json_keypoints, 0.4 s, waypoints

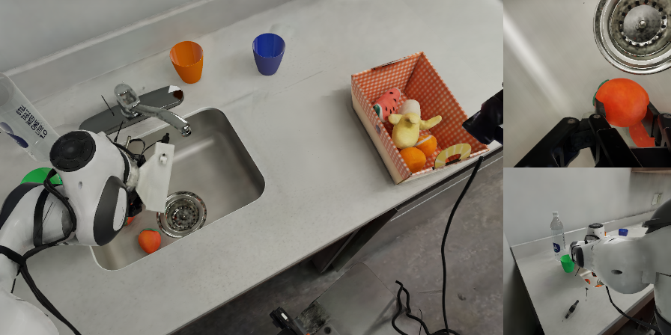R 626 -30 -74, 13 -18 -98, -68 70 -22, 39. Camera 197 -2 769, 34 -28 -90, -63 -78 0
{"arm": {"points": [609.9, -8.8, 43.4, 645.9, -50.6, -67.2, 605.3, -9.2, -80.2]}}

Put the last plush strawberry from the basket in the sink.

{"arm": {"points": [616.9, -13.8, 15.8, 640.3, -43.1, -98.7, 626.7, -29.1, -103.3]}}
